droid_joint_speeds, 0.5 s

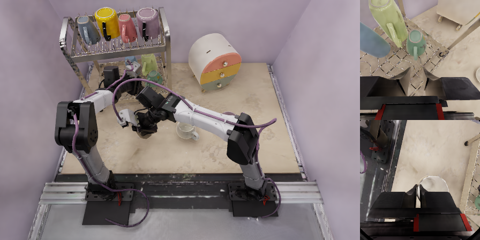R joints 58 120 108 -44 -29 -40, 215 167 156, -16 68 -72, 96 28 6, 7. L joints -2 108 68 8 31 17, 500 209 111, 70 -54 -47, -60 -80 1, 34. Camera -114 10 858, 49 -1 -87, 0 -100 1

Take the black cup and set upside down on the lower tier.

[0.00, 0.00, 0.01, -0.01, 0.00, 0.00, 1.00, 0.00, 0.00, 0.00, 0.00, 0.00, 0.00, 0.62]
